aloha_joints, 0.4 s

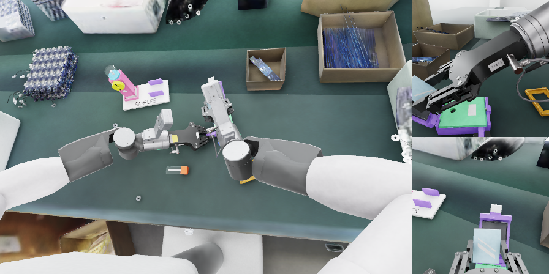R joints 66 48 -112 -106 82 -13 -40, 494 -85 85, 81 34 -48, 36 -93 -5, 41. L joints -44 33 90 -76 -46 -9 -20, 415 -68 16, 24 -88 -41, -96 -27 0, 10. Camera 152 -204 737, 33 19 -92, 6 -98 -18
[-0.774, 0.572, 1.569, -1.321, -0.811, -0.164, -0.342, 0.14, 1.146, 0.838, -1.961, -1.844, 1.428, -0.232, -0.705, 0.59]

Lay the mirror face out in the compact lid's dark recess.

[-0.774, 0.572, 1.569, -1.321, -0.811, -0.164, -0.342, 0.00, 1.125, 0.832, -1.948, -1.807, 1.420, -0.270, -0.692, 0.42]
